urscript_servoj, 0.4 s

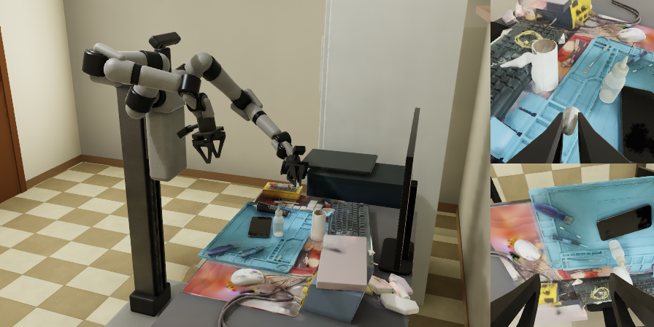R joints -63 102 -56 -136 -37 -51 -52, 292 -265 309, 17 -2 -98, 12 99 0, 59. L joints -34 38 -54 -87 42 1 -29, 516 1 142, 36 -85 -39, -90 -42 9, 12. Camera 900 -1663 843, -31 89 -34, 94 33 0
servoj([-1.0917, 1.7833, -0.9774, -2.3733, -0.6467, -0.8970, -0.9066]) # right
rq_move(89) # right
servoj([-0.5943, 0.6709, -0.9478, -1.5126, 0.7334, 0.0172, -0.4977]) # left
rq_move(220) # left

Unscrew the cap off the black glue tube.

rq_move(86) # right
servoj([-0.5951, 0.3474, -0.8639, -1.1893, 0.3680, 0.0828, -0.6766]) # left
rq_move(255) # left
